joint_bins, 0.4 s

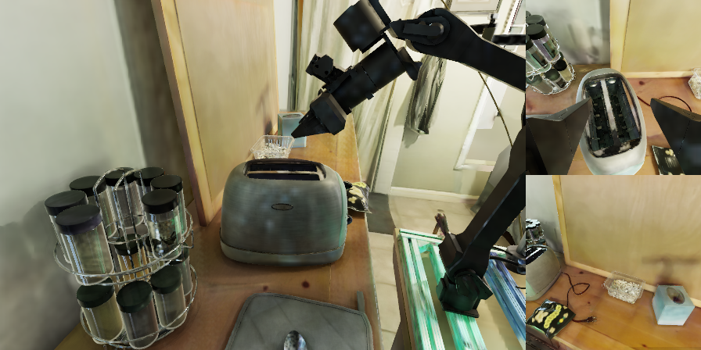R joints 1 78 102 -64 1 -1, 349 2 271, 76 -1 -65, 1 -100 2, 71. Camera 259 510 418, 29 -85 -44, -95 -31 -2

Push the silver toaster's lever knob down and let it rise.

111 88 83 114 113 114 0
